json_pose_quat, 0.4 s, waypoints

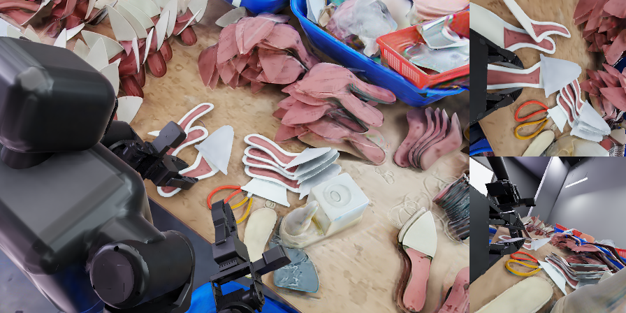R 262 -132 103, 63 78 -6, 30 -32 -90, 21. L 308 29 21, 56 -19 -81, -30 -95 2, 48. Camera -70 -452 1038, 41 35 -84, 64 -77 0
{"right": {"position": [0.262, -0.132, 0.103], "rotation": [0.578, -0.724, 0.085, -0.365], "gripper": 0.021}, "left": {"position": [0.308, 0.029, 0.021], "rotation": [0.054, 0.940, -0.140, 0.307], "gripper": 0.048}}

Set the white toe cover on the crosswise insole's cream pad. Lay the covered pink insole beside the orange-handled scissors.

{"right": {"gripper": 0.022}, "left": {"position": [0.306, 0.029, 0.019], "rotation": [0.054, 0.940, -0.140, 0.305], "gripper": 0.034}}
